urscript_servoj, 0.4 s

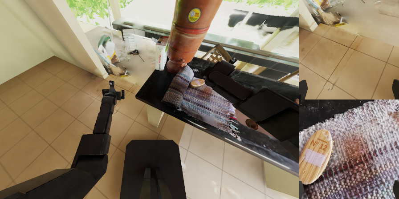R joints -39 39 52 -91 -21 -89 89, 584 -371 143, 35 -41 -84, -77 -64 -2, 99. L joints 5 -9 1 83 -1 0 -32, 603 291 15, 84 13 -53, 4 -98 -18, 99. Torso joints 32. Base. Camera 220 24 543, 50 1 -87, 0 -100 -1
servoj([-0.6856, 0.6776, 0.9065, -1.5941, -0.3629, -1.5572, 1.5603]) # right
rq_move(1) # right
servoj([0.0878, -0.1593, 0.0191, 1.4571, -0.0192, 0.0084, -0.5533]) # left
rq_move(3) # left
set_torso([0.032])
set_base([0.000, 0.000, 0.0000])

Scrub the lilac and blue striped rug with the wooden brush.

servoj([-0.7690, 0.4776, 0.8108, -1.2652, -0.4194, -1.5226, 1.4566]) # right
rq_move(2) # right
servoj([0.0878, -0.1587, 0.0191, 1.4571, -0.0192, 0.0089, -0.5547]) # left
set_base([0.000, 0.000, -0.0024])
